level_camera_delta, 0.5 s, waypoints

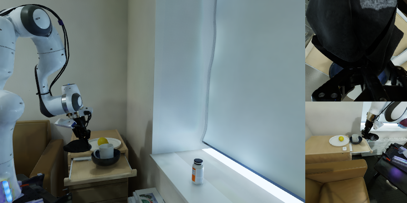R -389 386 1127, 13 97 18, -82 0 58, 25. Camera 553, 0 13 99, 100 0 0

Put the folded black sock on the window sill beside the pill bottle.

R628482465500485501475
